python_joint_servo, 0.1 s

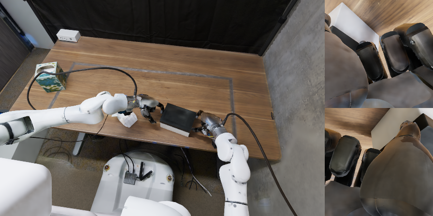R joints -90 -36 24 -120 -32 5 25, 425 -321 72, 9 40 -91, -98 22 -1, 58, tips -26 -134 242, -25 -204 243, -3 -143 149, 20 -139 146, 38 -146 136. L joints 18 35 72 -118 24 38 -26, 431 -123 75, -24 -37 -90, 95 -29 -13, 58, tips -26 129 243, -27 198 243, -4 148 150, 15 150 144, 34 154 132. Camera 31 -214 876, 50 8 -87, 16 -99 0
right.servo_j([-1.565, -0.636, 0.412, -2.095, -0.562, 0.084, 0.441])
right.gripper.move(0.058)
right.move_thumb(-0.026, -0.134, 0.242)
right.move_index(-0.025, -0.204, 0.243)
right.move_middle(-0.003, -0.143, 0.149)
right.move_ring(0.020, -0.139, 0.146)
right.move_little(0.038, -0.146, 0.136)
left.servo_j([0.308, 0.616, 1.263, -2.062, 0.413, 0.661, -0.455])
left.gripper.move(0.058)
left.move_thumb(-0.026, 0.129, 0.243)
left.move_index(-0.027, 0.198, 0.243)
left.move_middle(-0.004, 0.148, 0.150)
left.move_ring(0.015, 0.150, 0.144)
left.move_little(0.034, 0.154, 0.132)

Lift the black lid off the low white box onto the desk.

right.servo_j([-1.682, -0.569, 0.430, -2.228, -0.600, 0.039, 0.423])
right.gripper.move(0.060)
left.servo_j([0.343, 0.684, 1.269, -2.158, 0.405, 0.628, -0.452])
left.gripper.move(0.060)
